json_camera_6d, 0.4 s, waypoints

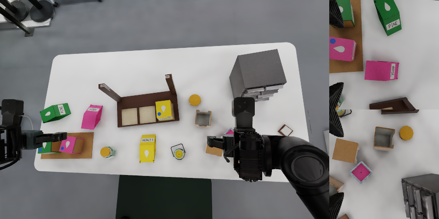R 220 96 665, 16 -1 99, 99 0 -16, 95. L -415 93 764, 15 -2 99, 99 0 -15, 95. Camera 861, -15 -24 -96
{"right": {"position": [0.220, 0.096, 0.665], "rotation": [0.000, -1.000, -0.011, 0.987, 0.002, -0.160], "gripper": 0.095}, "left": {"position": [-0.415, 0.093, 0.764], "rotation": [-0.005, -1.000, -0.021, 0.988, -0.002, -0.154], "gripper": 0.095}}

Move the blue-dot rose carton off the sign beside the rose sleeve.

{"right": {"position": [0.219, 0.095, 0.665], "rotation": [0.002, -1.000, -0.012, 0.987, 0.004, -0.159], "gripper": 0.095}, "left": {"position": [-0.420, 0.124, 0.785], "rotation": [0.051, -0.998, -0.023, 0.983, 0.054, -0.173], "gripper": 0.071}}
